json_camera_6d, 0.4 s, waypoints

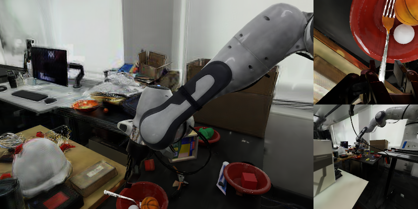R -99 262 669, -30 91 28, 20 35 -92, 34. Camera 596, 1 -93 -36
{"arm": {"position": [-0.099, 0.262, 0.669], "rotation": [0.933, 0.216, 0.287, 0.201, 0.348, -0.916], "gripper": 0.034}}

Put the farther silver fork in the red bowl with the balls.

{"arm": {"position": [-0.040, 0.189, 0.648], "rotation": [0.932, 0.219, 0.287, 0.200, 0.350, -0.915], "gripper": 0.060}}
